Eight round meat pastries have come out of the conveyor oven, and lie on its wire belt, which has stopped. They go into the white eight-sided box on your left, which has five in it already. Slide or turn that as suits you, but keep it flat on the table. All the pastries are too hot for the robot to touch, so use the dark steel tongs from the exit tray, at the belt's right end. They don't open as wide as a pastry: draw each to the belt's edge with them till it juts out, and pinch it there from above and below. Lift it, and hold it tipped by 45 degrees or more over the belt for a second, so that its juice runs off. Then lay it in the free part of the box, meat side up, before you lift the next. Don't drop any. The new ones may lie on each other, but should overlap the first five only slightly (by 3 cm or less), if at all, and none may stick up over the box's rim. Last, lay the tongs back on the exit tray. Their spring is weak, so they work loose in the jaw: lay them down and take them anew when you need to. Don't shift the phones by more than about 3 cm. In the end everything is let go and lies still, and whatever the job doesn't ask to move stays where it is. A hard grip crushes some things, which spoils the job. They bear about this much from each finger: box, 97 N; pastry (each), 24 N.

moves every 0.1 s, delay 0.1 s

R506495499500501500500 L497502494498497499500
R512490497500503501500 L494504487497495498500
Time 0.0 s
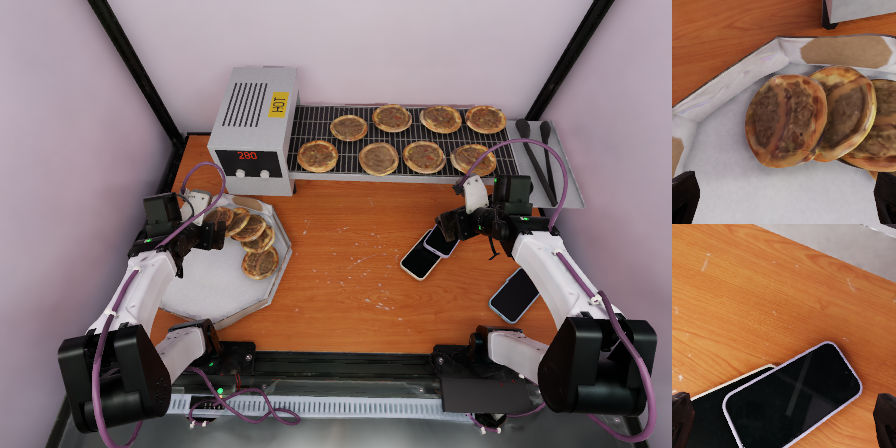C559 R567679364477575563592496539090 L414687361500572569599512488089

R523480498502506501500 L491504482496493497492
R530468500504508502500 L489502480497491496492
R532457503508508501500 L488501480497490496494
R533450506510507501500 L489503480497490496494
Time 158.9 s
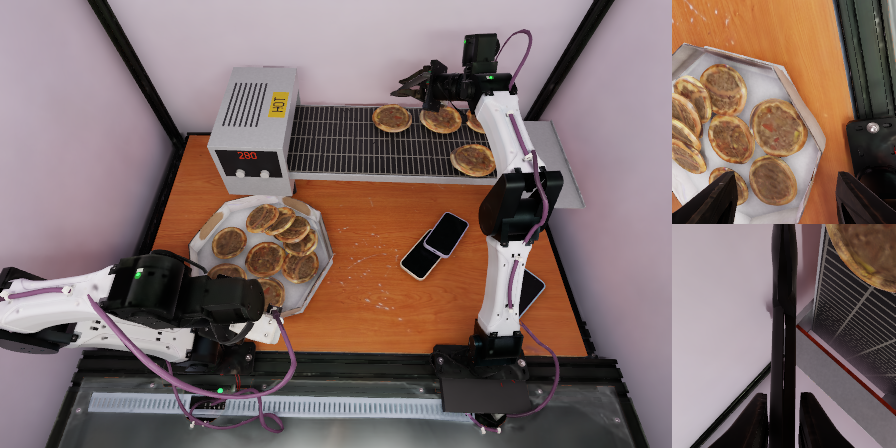C559 R534636429422538550486568428014 L456661299525594524476530408050

R500493500
R500493500
R500493500
R500494500
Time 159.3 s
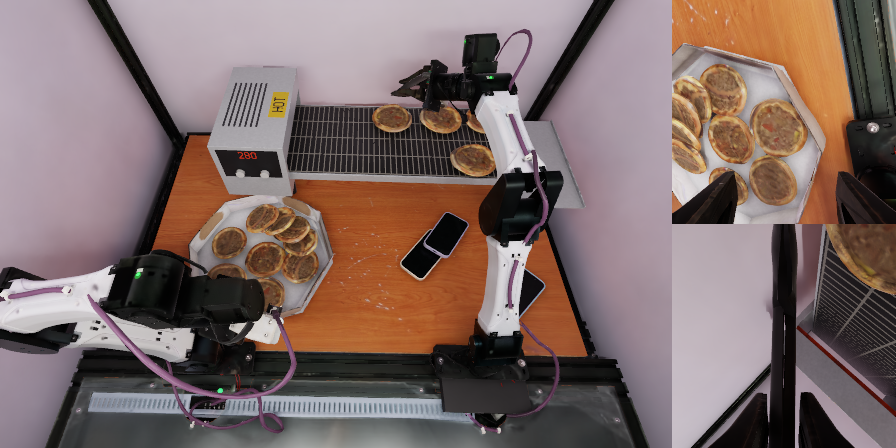C559 R534636429423538551486568428014 L456661299525594524476530408050

R500495500
R500496499
R500497499
R500497499
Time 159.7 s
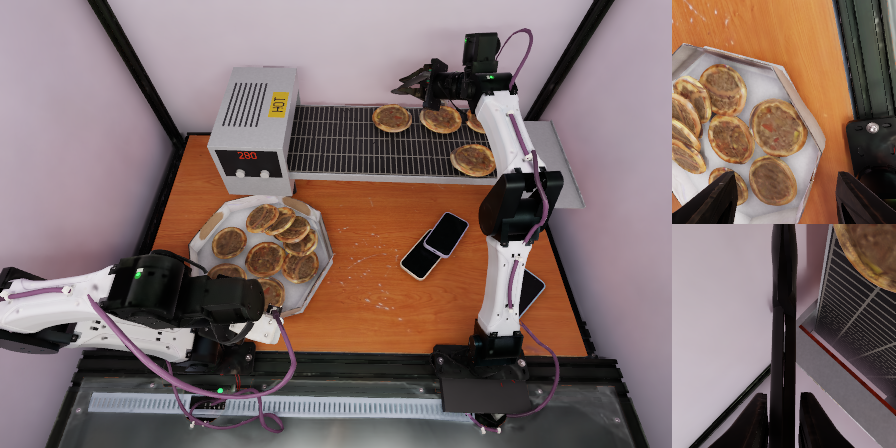C559 R534635430423537551486569429014 L456661299525594524476530408050

R500498498
R500498498
R500498498
R500498498
R499498498
R500498498
R500498498
R500498498
R499498498
R500505500498499501490
R500512501496499501490
R500523504493499502490
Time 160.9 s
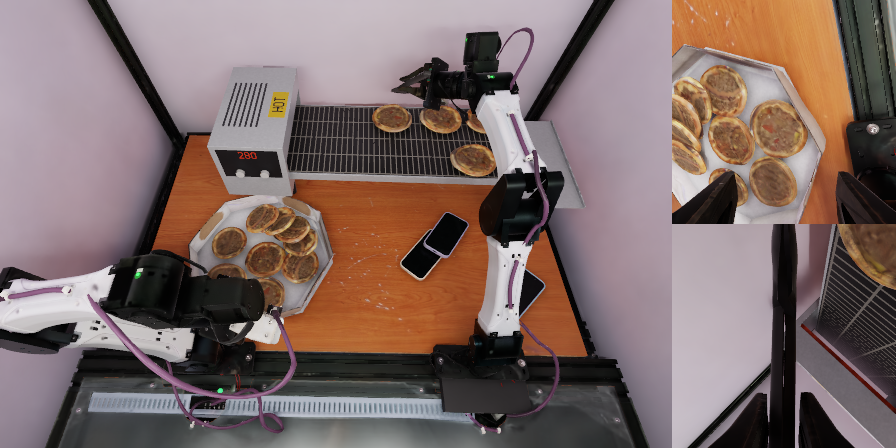C559 R534634430423537552486570430014 L456661299525594524476530408050

R500532507490499502490
R499538506489499503490 L501499500501498499500
R498544505488499502490 L502499501501497499500
R496546498488499502490 L504497502501495498500
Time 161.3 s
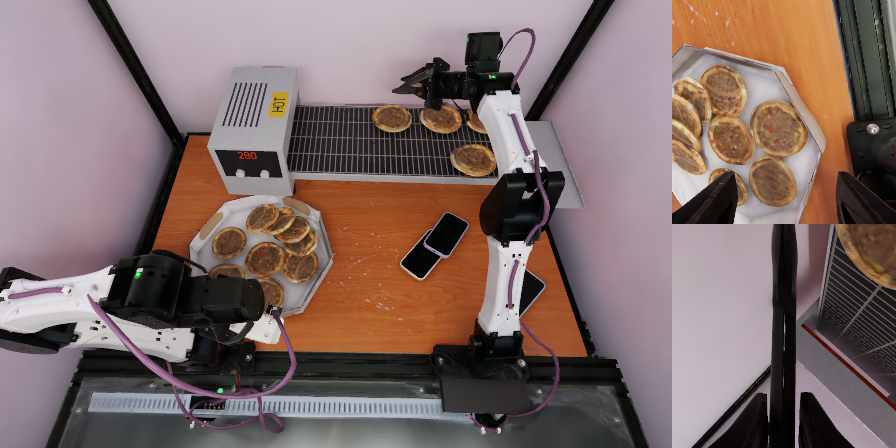C559 R535635430422536551485568429014 L456661299525594524476530408050

R494546491489499502490 L506495503501492497500
R491538477491499501490 L510492505502489495500
R488521462493499501490 L513489507502486493500
R487519457491499501490 L514488508503486493500
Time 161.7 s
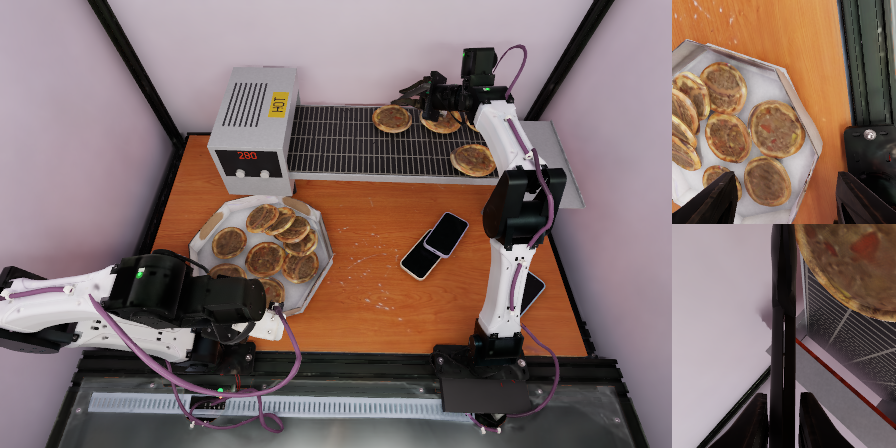C559 R535642427422537551484567427014 L457660299526593525483529406050

R486519455490500501490 L514487509503485492500
R482521456490499501490 L515486509504485492500
R481523459491499501490 L514487508504486492500
R481522456490499501490 L515486508504485491500
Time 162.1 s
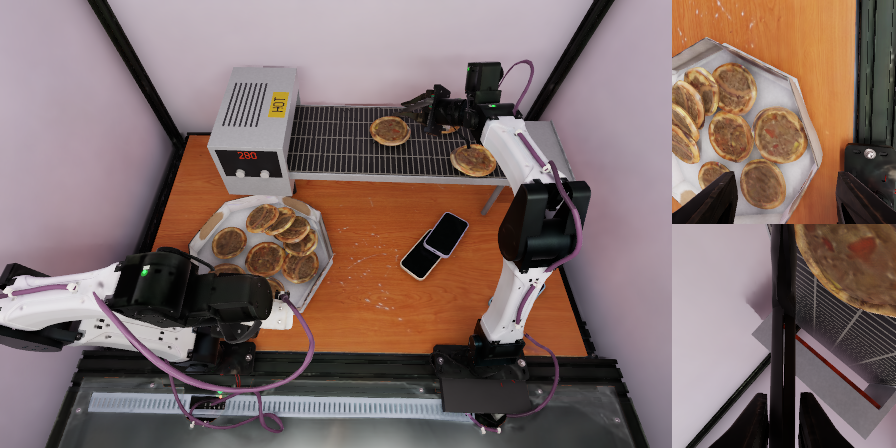C559 R534641414423537551483566427014 L461658300528592529497530405050

R481522455490499500490 L515486509504484490500
R482522458490499500490 L514486509504485491500
R482523456491499500490 L515485509504484490500
R482524456494499499490 L515485509503484490500
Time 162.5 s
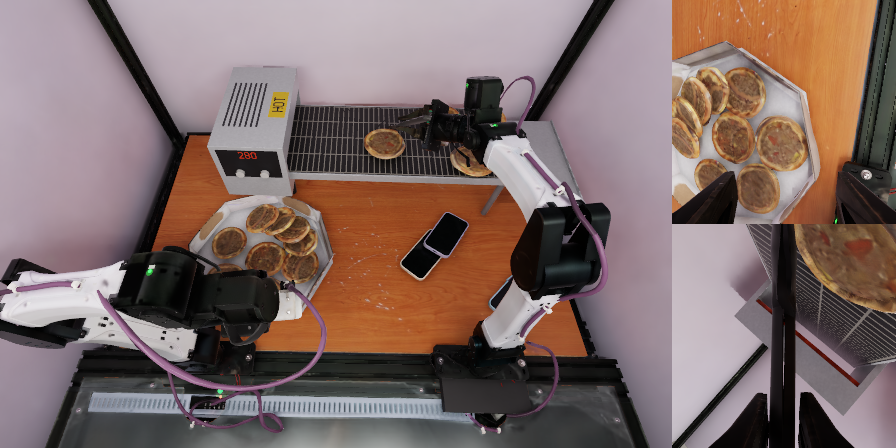C559 R531640401422537551483566427014 L465655301530590533511531406050

R484525459495499499490 L514486508503485490500
R483527458494499499490 L515486508503485489500
R483529458494499499490 L516486508504484489500
R487530466494500498490 L515485508504485489500
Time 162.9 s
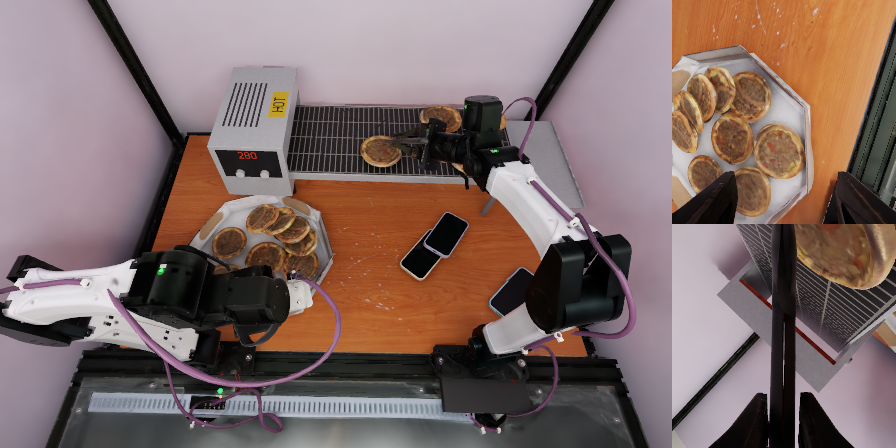C559 R527640388422535552483568429014 L469653302531588537525530408050

R489527475493500498490 L515484508504486489500
R491523485492500498490 L514485508503486490500
R494523494492500498490 L514485507503486489500
R495522497493500497490 L515485507503485489500
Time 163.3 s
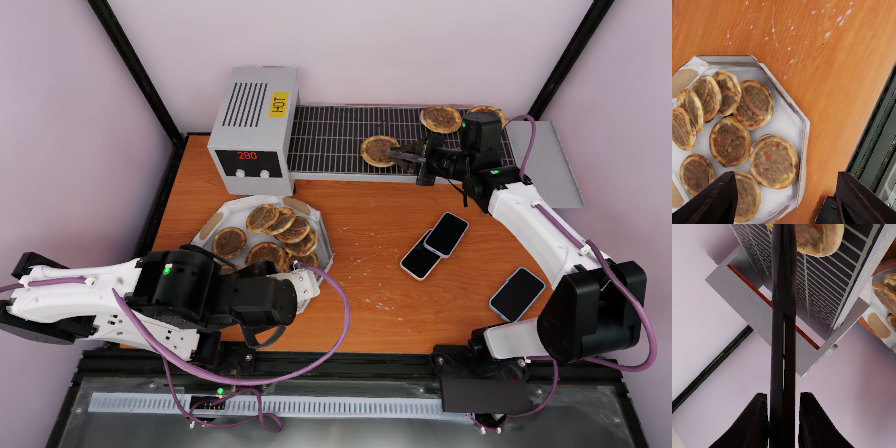C559 R525640380421534552483569430014 L473650303533585541539528412050

R496513499499500496490 L515485507503485488500
R496504499505500494490 L515485507504485488500
R496493499512504492490 L515484507504485488500
R496486500518506491490 L515484506504486488500
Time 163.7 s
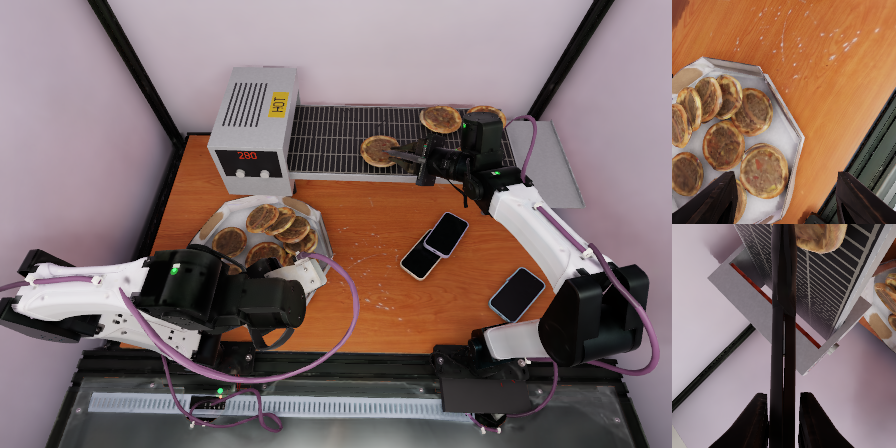C559 R525639379422533554483571432014 L477648304535582545551524418050

R491492493520511489490 L515484507503485487500
R487501488521515488490 L515484507503485487500
R482512482520518487490 L515484506503486487500
R482514481520520487490 L515484506503486487500
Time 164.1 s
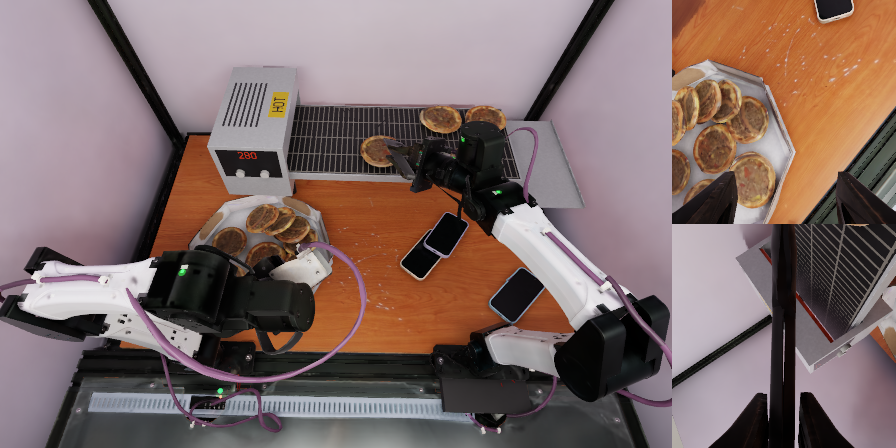C559 R521632372428527564485584448014 L481645305536579549563518425050

R486515484520522488490 L515485505503486487500
R490515486520524489490 L514484506503486487500
R492517486520525490490 L515484505503486486500
R494518484520525490490 L514484505503486486500
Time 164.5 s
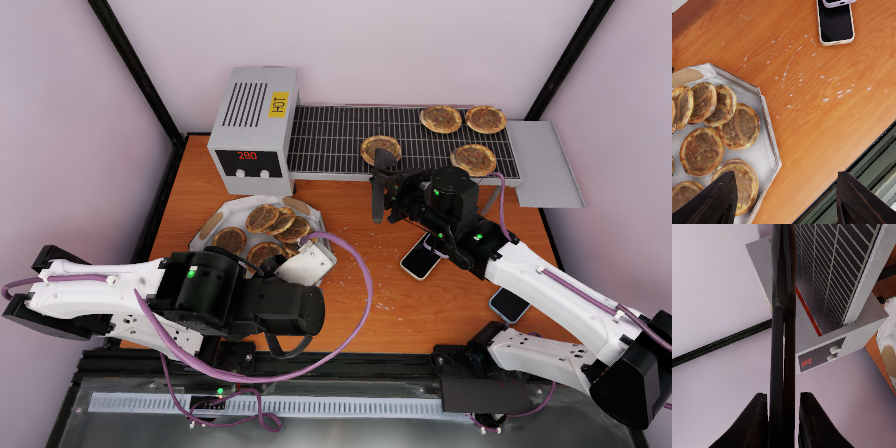C559 R513636361437520575488593465014 L485643305538576553573511432050

R494521483518523491490 L515488506503485486500
R494522482517521492490 L517491508503483486500
R493522482516519494490 L517495509503482486500
R494531487513515493490 L520507512503480488500
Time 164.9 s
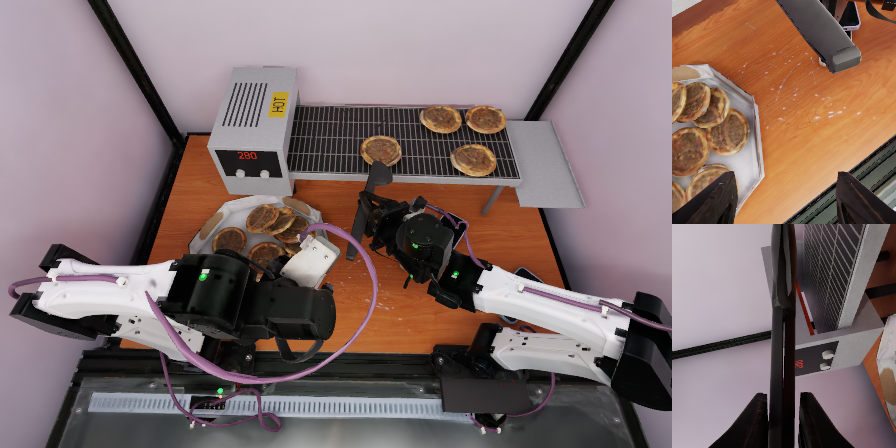C559 R508641351448510585491598483014 L490642305539573557581502442050

R497537491510512493490 L520516515503479490500
R500537495507510493490 L519523517504479493500
R501525498506507495490 L512521515504484496500
R499518498504505495490 L508518518505488498492
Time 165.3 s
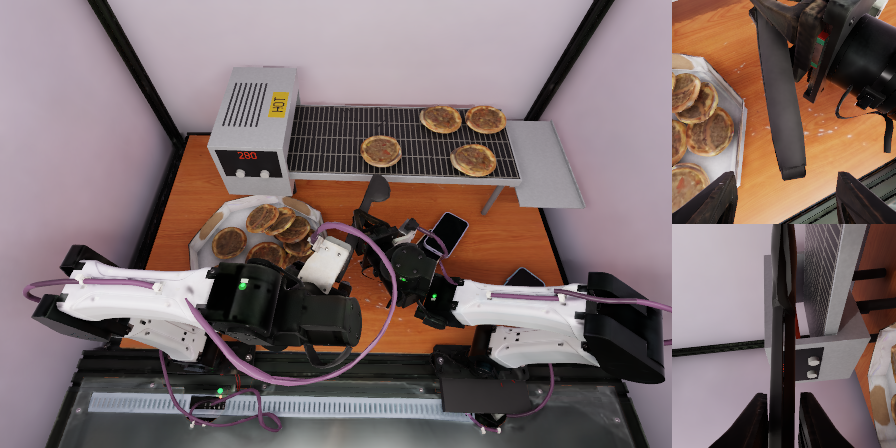C559 R506649347455504589494599492014 L496646307534571562589495456050

R500515499502504495490 L505513519505492498492
R499518499501503494490 L504513520505494499495
R498524499499502491490 L504514518505496500500
R497527499499502490490 L504512514505498501500
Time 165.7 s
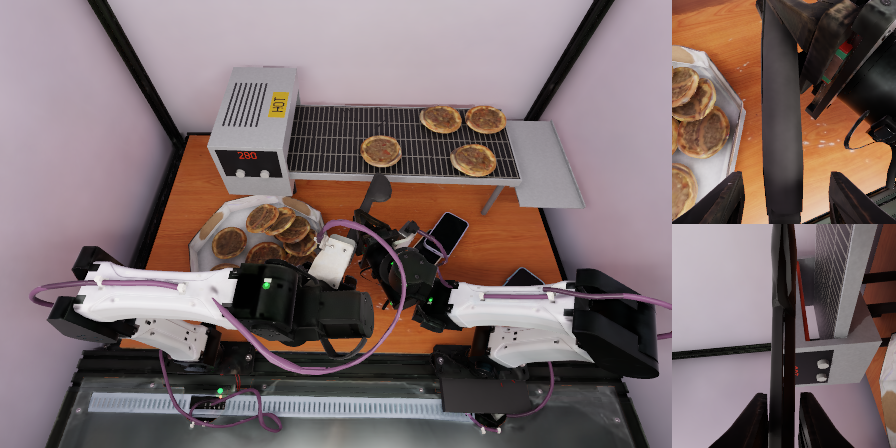C559 R506648347457500590490599496014 L498650310532570564592493462042

R497527498498501490490 L503511512505499502500
R497527498498501490490 L502508510505499503500
R497526498498501490490 L499509510505499504500
R497524498498501491490 L497510510505499505500
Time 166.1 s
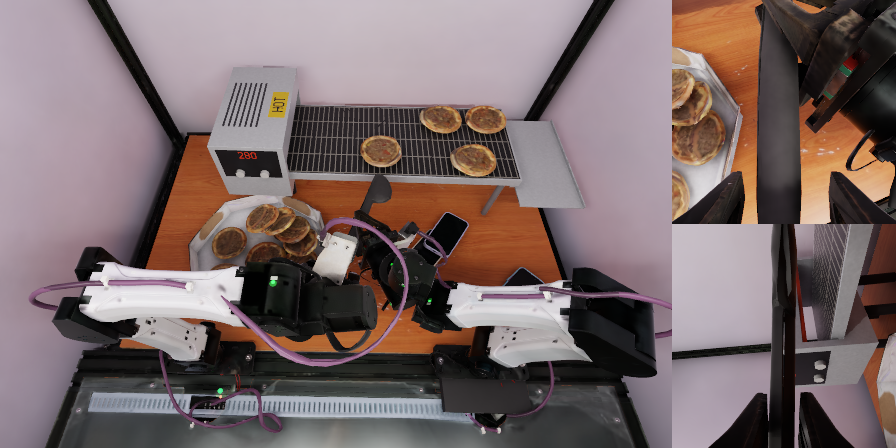C559 R506649347457500590491599496014 L500653313532569565593491464042

R497524498498501491490 L495512511505498505500
R497524498498501491490 L495510510504498505500
R497524498498501491490 L495507508504499504500
R497522499499501491490 L496505507504499504500
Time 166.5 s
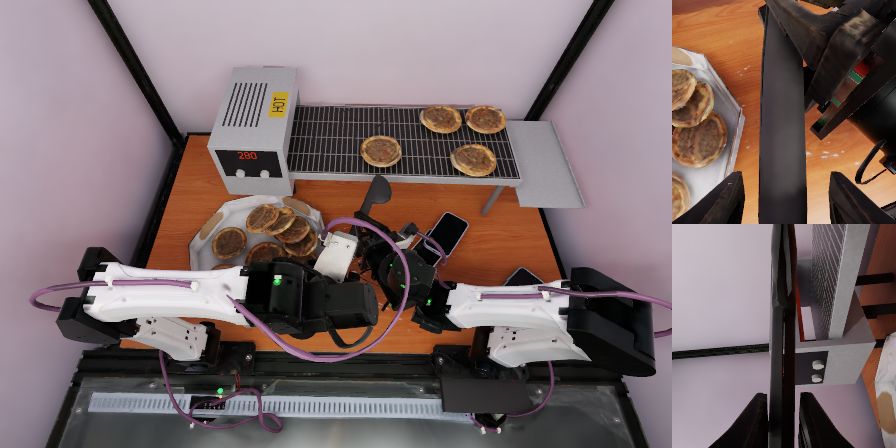C559 R506650347457501590492600495014 L500654315531569566593492465042

R499513500500501494490 L496505505504499504500
R501504501 L496505505504499504500
R501498501 L495505505504499504500
R501497500 L496505505504499504500
